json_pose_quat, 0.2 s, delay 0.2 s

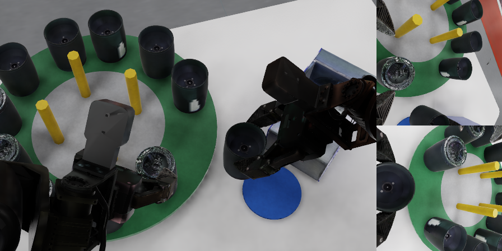R 479 -140 109, 29 57 -77, 89 -46 0, 69. L 461 34 150, 60 -31 -74, -48 -88 -2, 86. Camera 122 13 838, 49 -9 -87, -17 -98 0
{"right": {"position": [0.479, -0.140, 0.109], "rotation": [0.177, -0.804, -0.491, -0.286], "gripper": 0.069}, "left": {"position": [0.461, 0.034, 0.150], "rotation": [0.081, 0.903, -0.232, 0.352], "gripper": 0.086}}

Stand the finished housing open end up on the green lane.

{"right": {"position": [0.494, -0.128, 0.111], "rotation": [0.189, -0.784, -0.520, -0.281], "gripper": 0.046}, "left": {"position": [0.446, 0.032, 0.143], "rotation": [0.098, 0.895, -0.278, 0.334], "gripper": 0.087}}
